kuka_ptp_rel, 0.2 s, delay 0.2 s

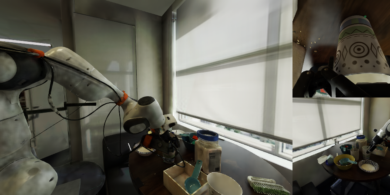R joints 41 -10 -39 -141 26 164 -48, 584 29 79, 51 25 -82, -44 90 -1, 82. Camera 213 -458 400, 44 90 -6, 90 -44 -2

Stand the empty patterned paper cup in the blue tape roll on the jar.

PTP_REL {A1 -2.96, A2 -2.41, A3 2.76, A4 3.26, A5 -4.23, A6 -5.48, A7 4.13}
GRIP(82.5)
